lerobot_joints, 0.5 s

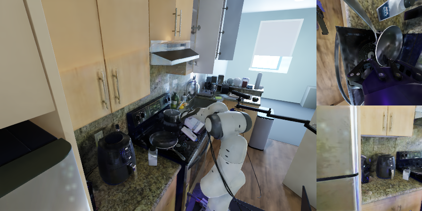R joints -41 -4 -12 -138 44 147 3, 379 -408 179, 51 -2 -86, 86 -3 51, 40. Camera 24 671 986, 44 -80 -40, -88 -48 0
{"j1.pos": -40.6, "j2.pos": -4.4, "j3.pos": -11.7, "j4.pos": -138.1, "j5.pos": 44.4, "j6.pos": 147.4, "j7.pos": 3.0, "grip.pos": 46}

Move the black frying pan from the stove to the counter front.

{"j1.pos": -40.0, "j2.pos": -1.1, "j3.pos": -11.8, "j4.pos": -136.7, "j5.pos": 50.2, "j6.pos": 148.5, "j7.pos": -2.8, "grip.pos": 46}
